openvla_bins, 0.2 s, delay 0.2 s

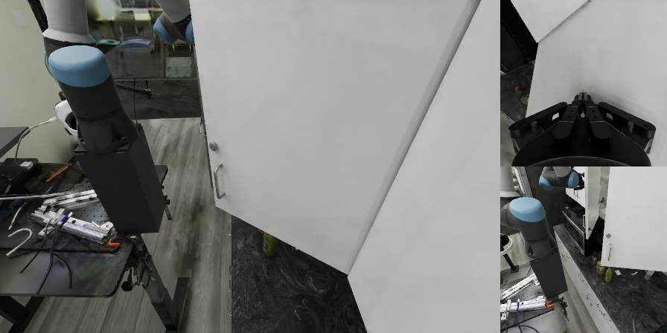R 5 -393 870, 78 58 25, 52 -38 -77, 1. Camera 1037, 0 -77 -64

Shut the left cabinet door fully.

135 132 124 128 129 132 0
